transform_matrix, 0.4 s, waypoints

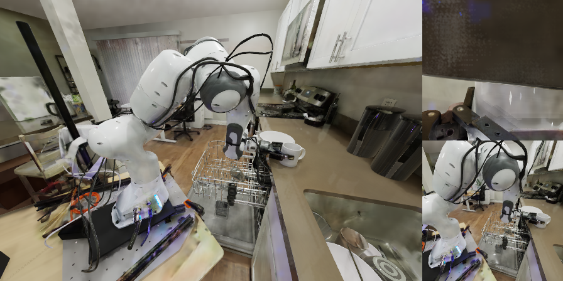R 612 -299 58, 44 -90 2, 90 44 0, 84. Camera -41 -497 405, 54 72 -45, 80 -60 0
matrix: 0.009 0.899 0.439 0.612 -0.013 0.439 -0.899 -0.299 -1.000 0.003 0.016 0.058; gripper: 0.084

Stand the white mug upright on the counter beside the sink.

matrix: -0.095 0.892 0.442 0.584 -0.049 0.440 -0.897 -0.244 -0.994 -0.107 0.002 0.068
